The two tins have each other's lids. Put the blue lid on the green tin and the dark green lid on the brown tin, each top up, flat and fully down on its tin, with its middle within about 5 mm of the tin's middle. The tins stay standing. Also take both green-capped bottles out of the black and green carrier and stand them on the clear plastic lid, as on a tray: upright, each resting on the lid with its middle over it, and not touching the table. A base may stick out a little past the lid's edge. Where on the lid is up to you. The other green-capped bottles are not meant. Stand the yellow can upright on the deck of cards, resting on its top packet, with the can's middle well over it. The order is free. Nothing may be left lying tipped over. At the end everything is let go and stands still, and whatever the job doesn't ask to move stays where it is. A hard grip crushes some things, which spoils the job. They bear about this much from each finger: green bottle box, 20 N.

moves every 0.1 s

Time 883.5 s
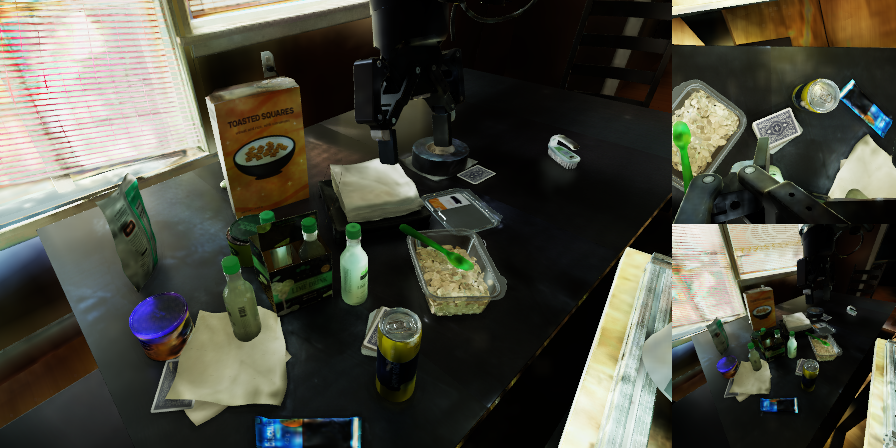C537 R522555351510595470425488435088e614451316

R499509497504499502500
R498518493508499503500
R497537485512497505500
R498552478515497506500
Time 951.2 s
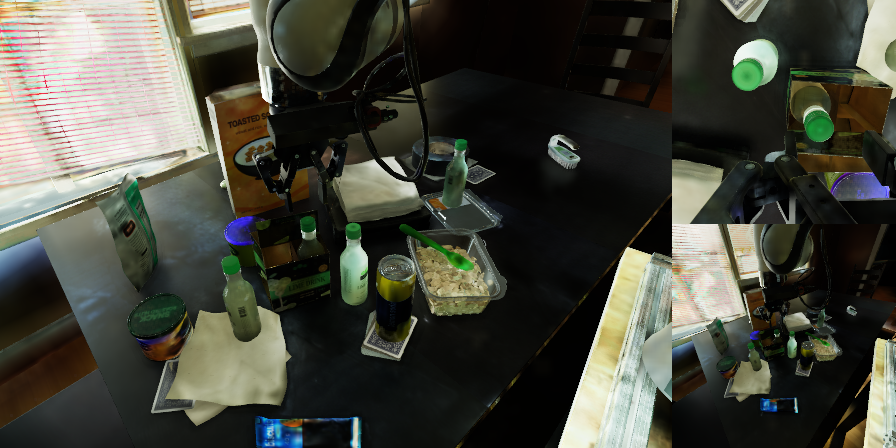C537 R485591384500600500408500461053e576461340

hold
hold
hold
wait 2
R501510500500504500500
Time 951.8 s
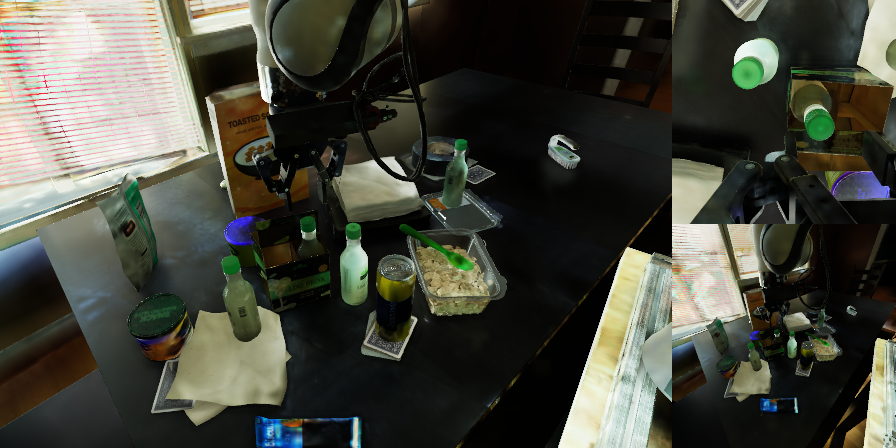C537 R485591384500600500408500462053e575461340

R500518501500507500500
R500519501500507500500
R498521502500505501500
R496520502501504502500
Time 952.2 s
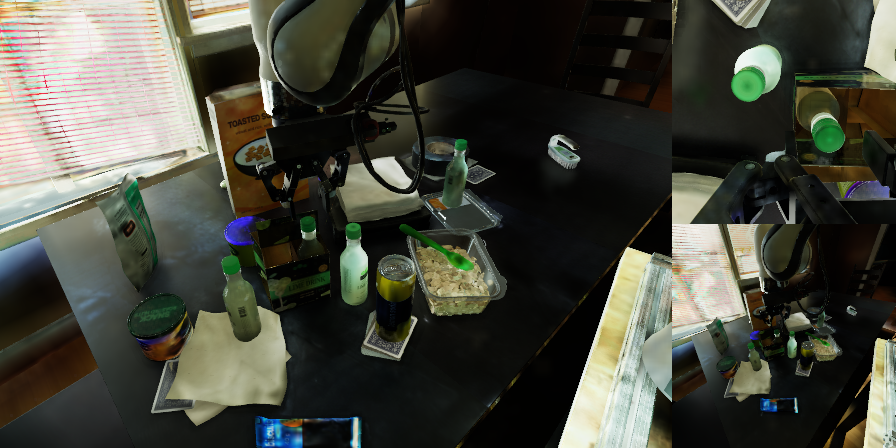C537 R486596384502600499406501467053e573463341

R496518502501503502500
R496514502501502502500
R496512502
R496510502
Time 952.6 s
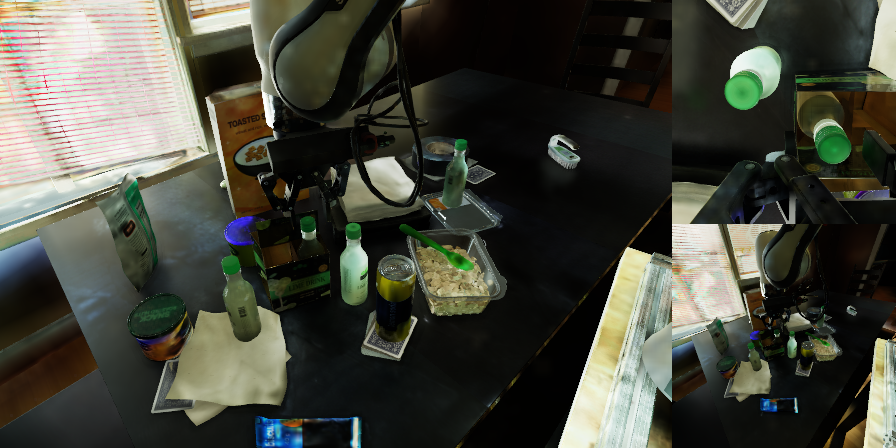C537 R486600384502600499405502469053e571464342

R496510502
R496510502
R496509502
R496508502
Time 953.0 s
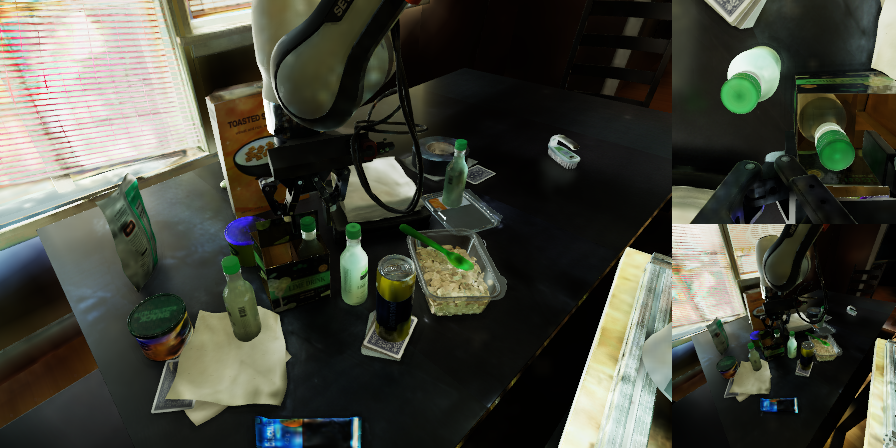C537 R486602384502600499405501469053e570465343

R496507502
R496505502
R496503502
R496502502
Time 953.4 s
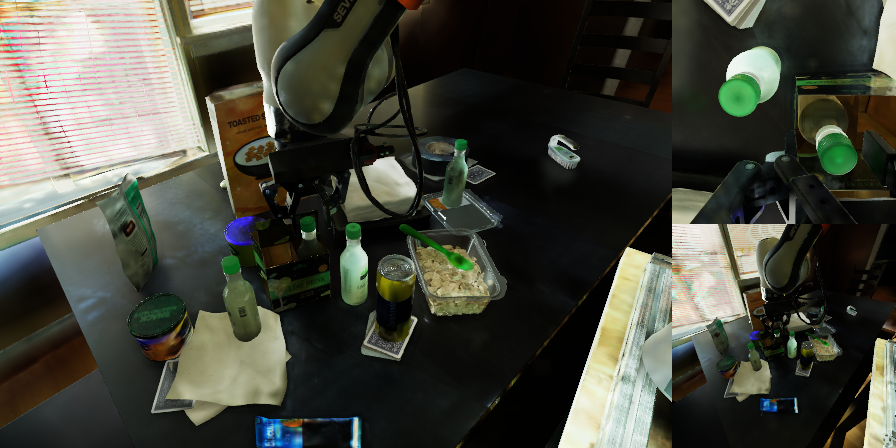C537 R486603384502600499405501469053e569466343

R496502502
R497502501
R499502500
hold
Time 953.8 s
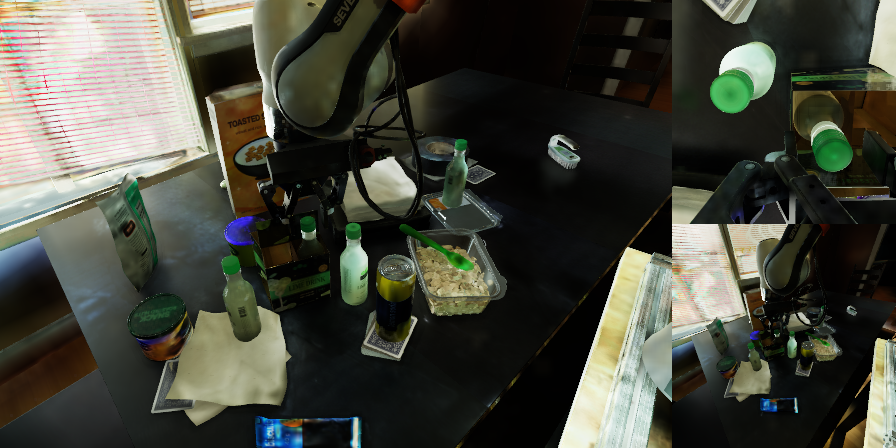C537 R485604385500600500405500469053e569466343

hold
hold
hold
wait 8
R500498500500500500460
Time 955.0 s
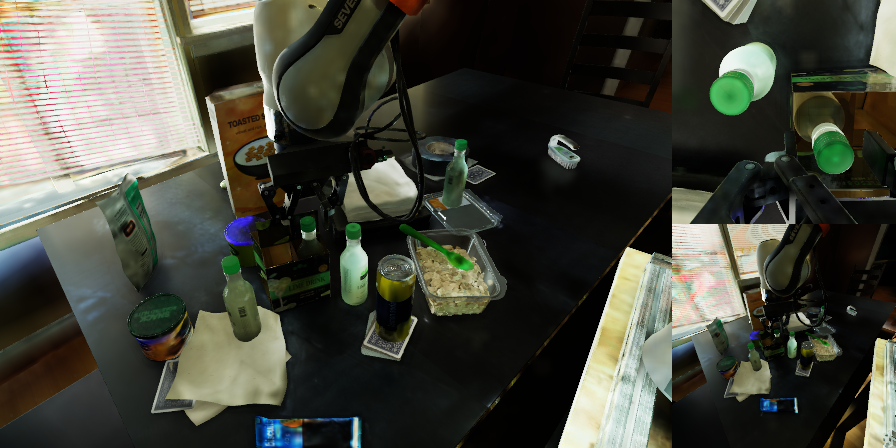C537 R485604385500600500405500469051e569466343

R500498500500500500460
R500498500500500500460
R500499500500500500461
R500499500500500500471
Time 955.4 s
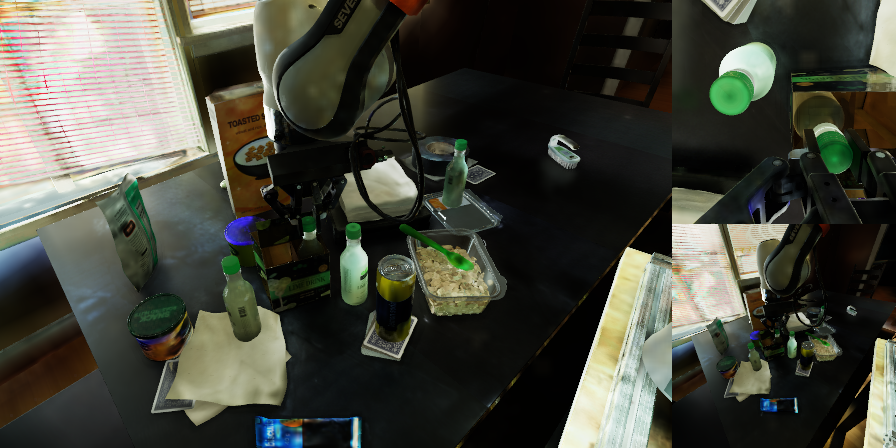C537 R485604385500600500405500469025e569466343

R500499500500500500475
R500491499500500500475
R500482498500500500475
R500467498
R500453497
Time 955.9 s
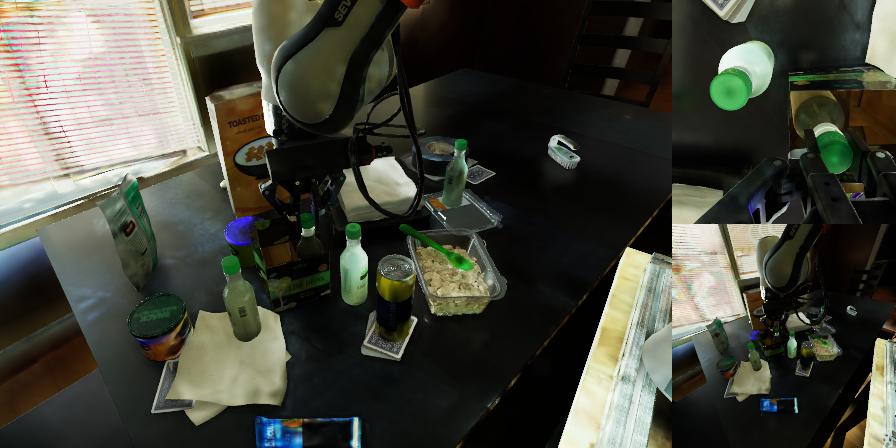C537 R484601385499600500405500469025e570465342

R501442497
R501437497
R501436498
R500438498
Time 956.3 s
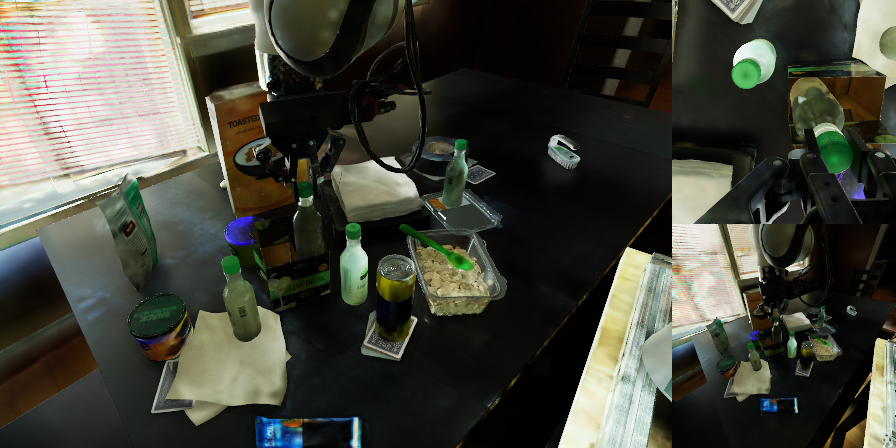C537 R485585384499600501405500469025e578460338

R499433498
R498428497
R500427499
R502428500
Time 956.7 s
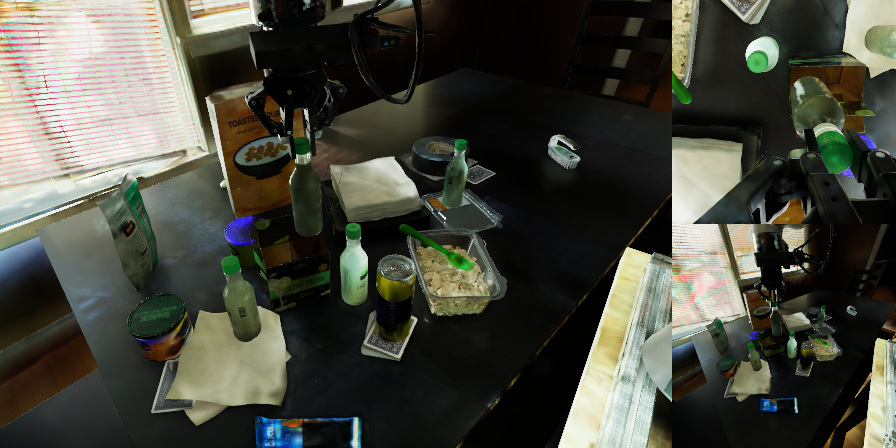C537 R485565385500600502405500469025e586456334

R515443509
R528458518
R547479531
R561495540498498499490
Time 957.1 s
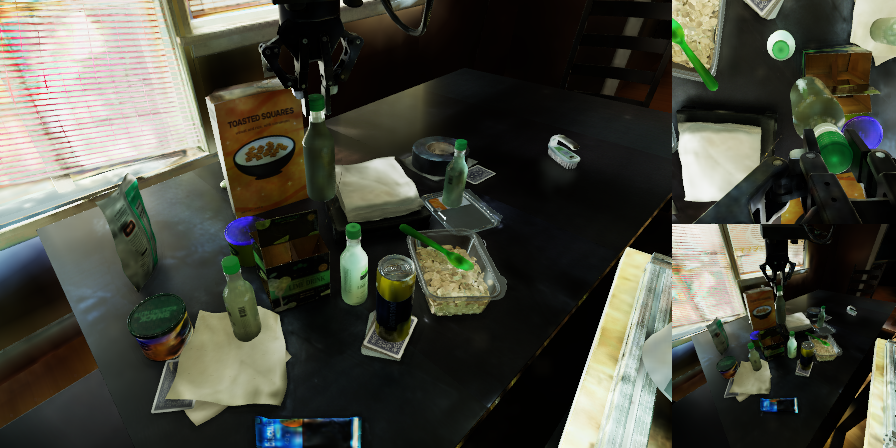C537 R494554391500600502404501472025e594453331

R572510543498498500490
R576518543498497500490
R574524542499497501490
R571526542500496502490
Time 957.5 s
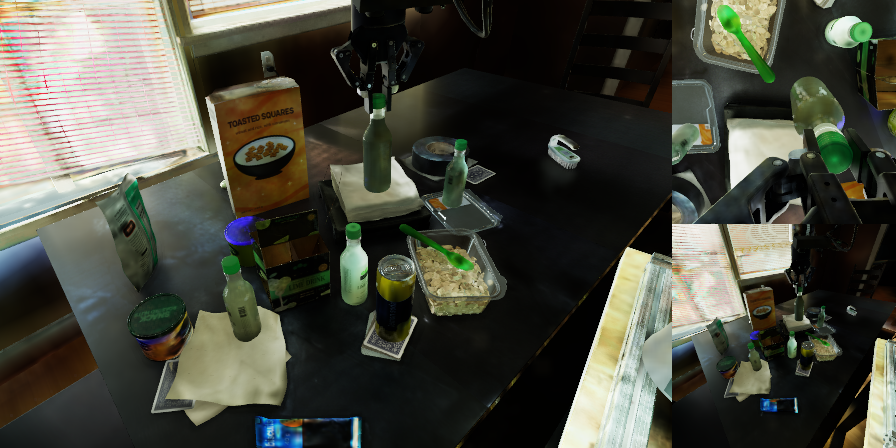C537 R517561405502600500404502473025e601452331

R568529542500496502490
R566530542500496502490
R565532542501497502490
R564533543501497502490
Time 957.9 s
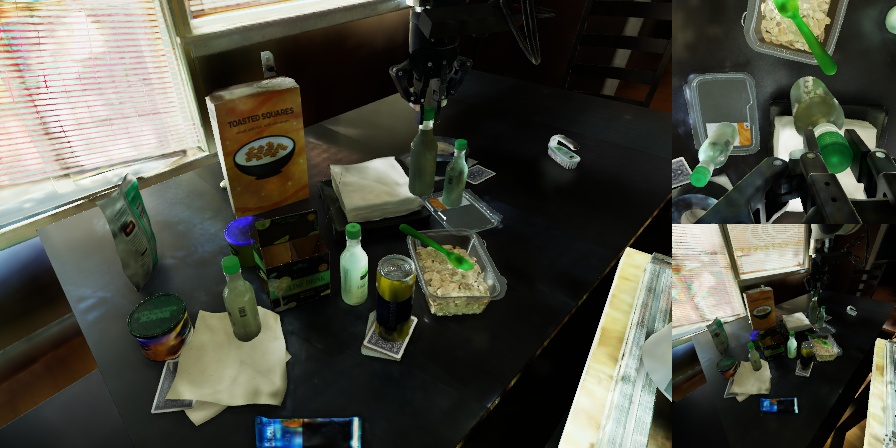C537 R540571417501600499404501472025e604452333

R563536545501497502490
R562539547501496501490
R558542547501496501490
R555544546500497501490
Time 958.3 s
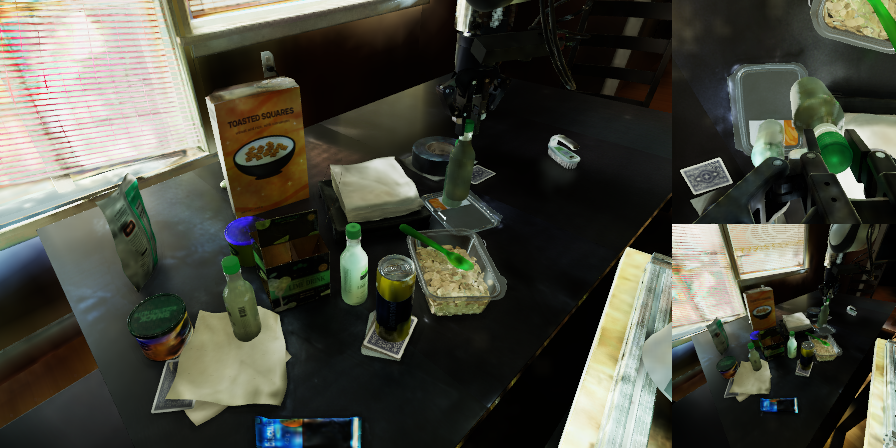C537 R561583428501600500404501471025e604453339

R540543538
R528541532
R512536523
R501531517
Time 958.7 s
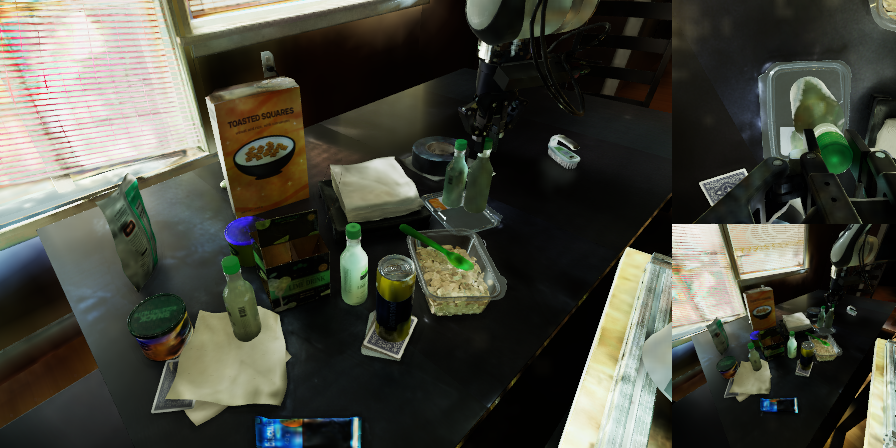C537 R572596434502600499404501471025e599456347

R496524514
R494518513
R493512513501498502490
R493509513501498502490
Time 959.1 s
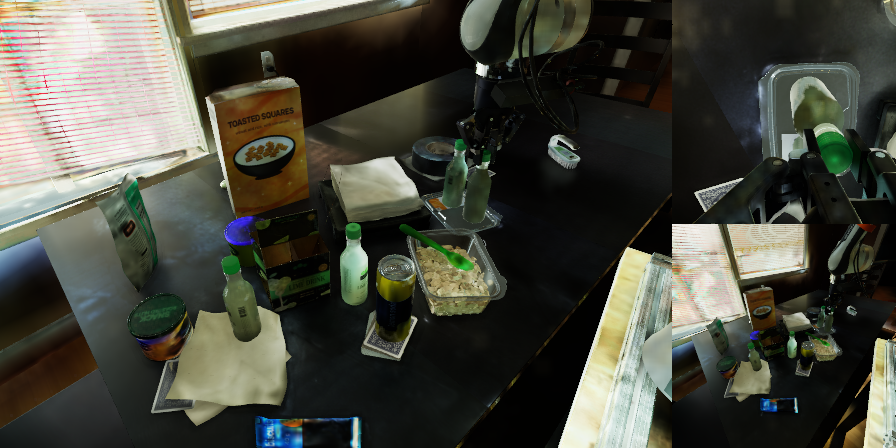C537 R572602434502600499404502471025e595458351

R494506513501498502490
R494505513501498502490
R494503512
R494501512
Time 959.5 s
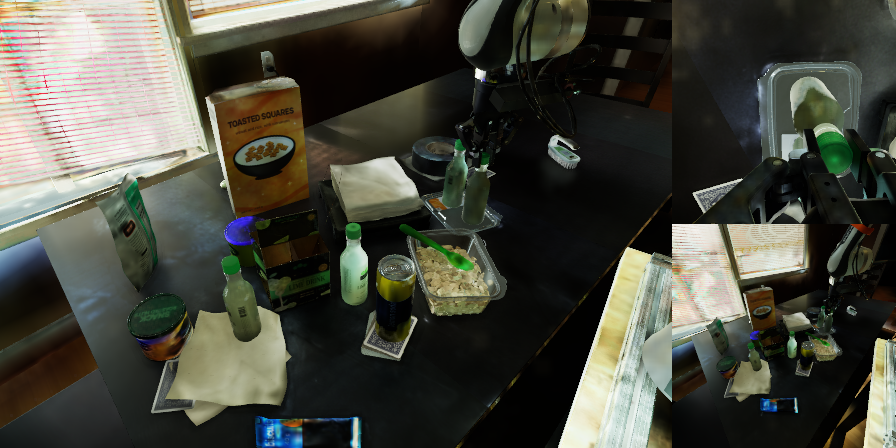C537 R572603434502600500404502470025e594459352

R495500512
R495500512
R495500512
R496500511
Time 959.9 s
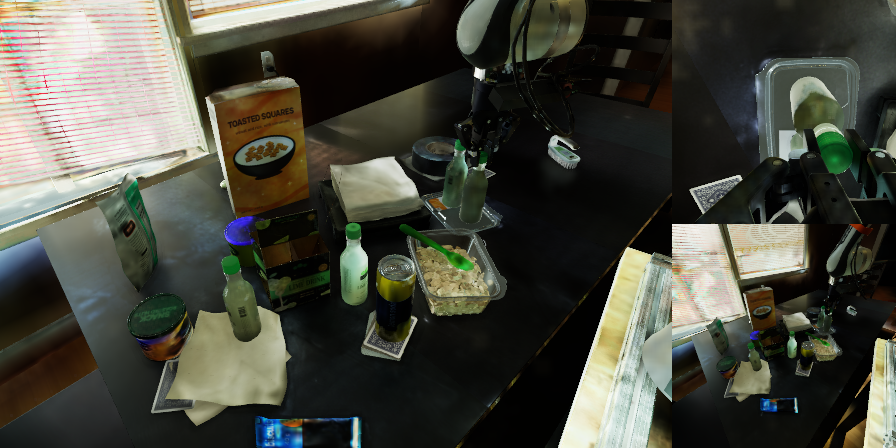C537 R571603436501600500405501470025e594459352

R498501508
R499501504
hold
hold
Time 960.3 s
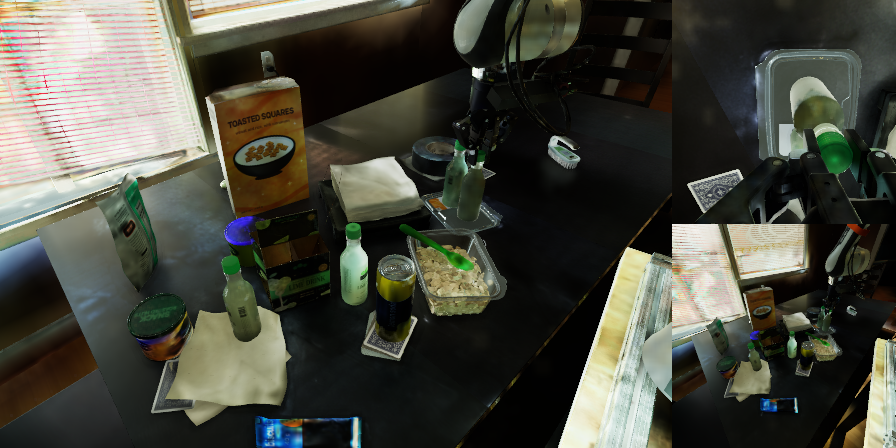C537 R571603438501600500405501469025e593460354

hold
hold
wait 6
R500499499499501501528
R500499499499501501528
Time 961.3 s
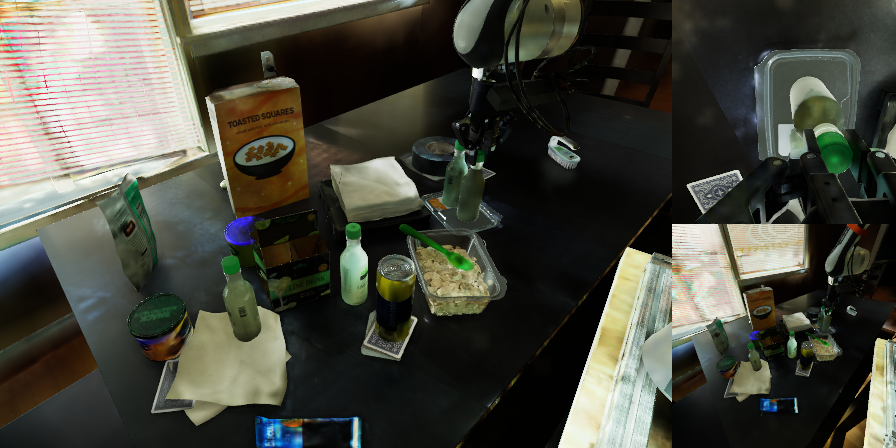C537 R570603438500600500405500470029e593460354

R500499499500500500528
R501500498499499500518
R501491497499499500509
R501482497
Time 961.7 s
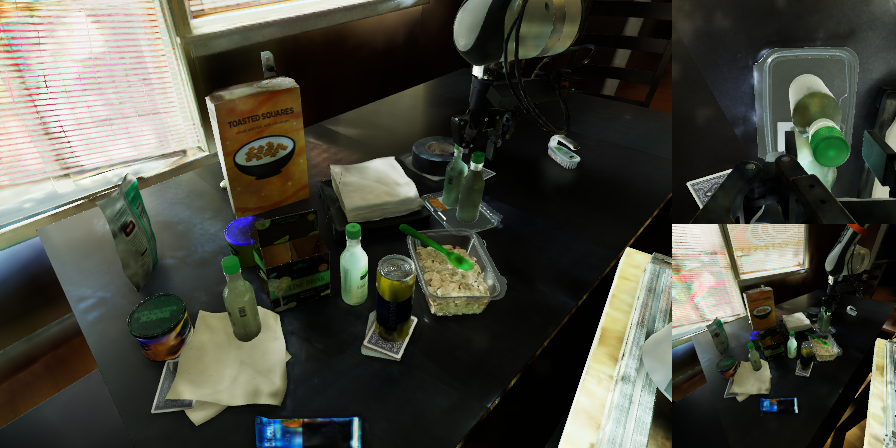C537 R570602438499600500405500470053e594459353

R501464497
R502450498
R504449498
R505454497
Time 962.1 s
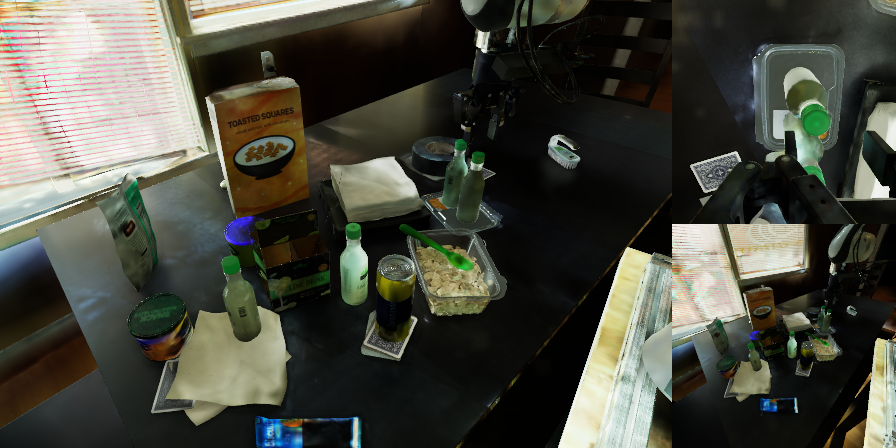C537 R569589438498600500405498468053e599456347

R505472496500502498500
R505487496500502497500
R504499497500502497500
R504504497500502496500
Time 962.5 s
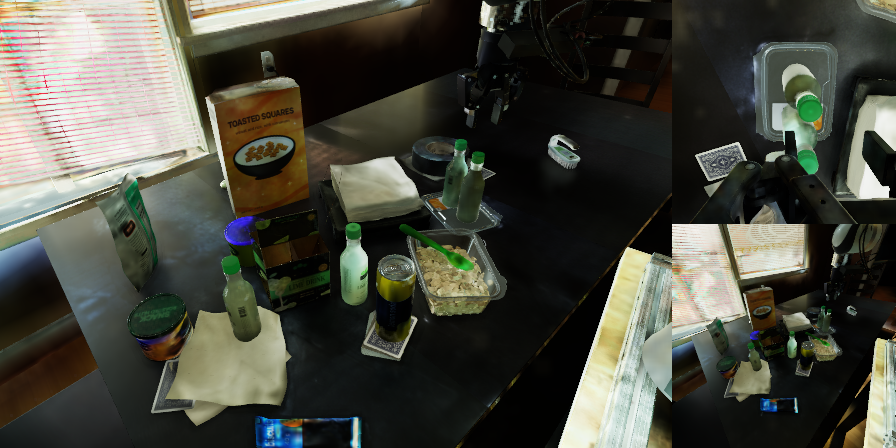C537 R569583438497600500405497468053e603454342

R504505497500502496500
R504505497500502496500
R502505498
R501504498
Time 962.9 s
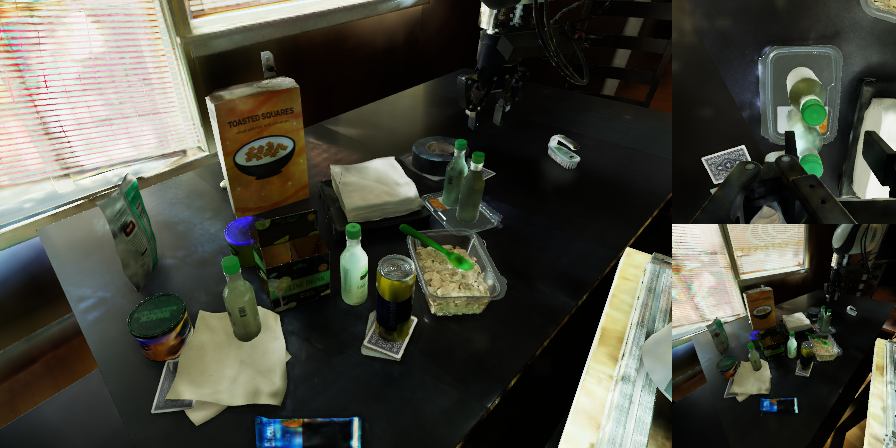C537 R570584437500600500405500469053e603454342

R501503500
R501503501
R501502501
hold
